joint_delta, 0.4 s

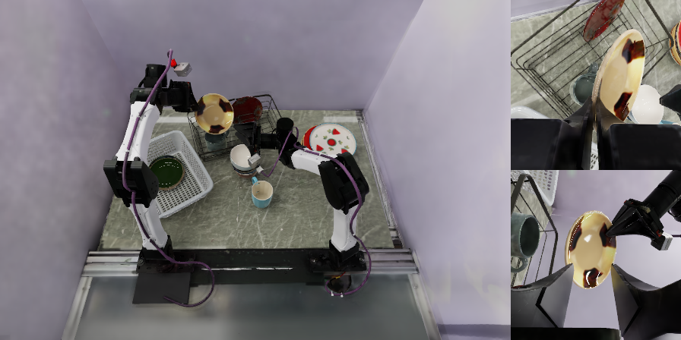R joints 28 113 70 39 -57 -101, 417 55 239, 8 99 -5, -12 6 99, 48. L joints -2 113 118 -47 29 0, 503 204 281, 64 -51 -58, -40 -86 32, 5. Camera -178 3 969, 51 -2 -86, -1 -100 1

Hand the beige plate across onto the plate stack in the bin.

R500500500500500500501 L506478509495538477495
